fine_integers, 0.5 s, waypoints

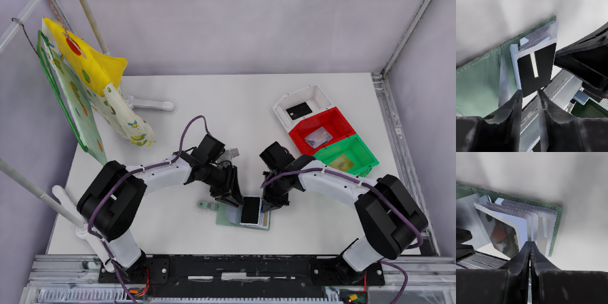R 183 -76 33, 4 33 -94, -12 -94 -33, 0. L 195 2 52, -11 -69 -71, -11 -70 70, 17. Camera -134 2 972, 48 3 -88, 1 -100 -3
18256,-7554,3267,-28007,1784,-234,0,19523,176,5187,23580,-1824,-755,1685

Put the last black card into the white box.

18174,-7520,3065,-28083,1756,-214,0,19895,-120,4325,23618,-1893,-728,1802
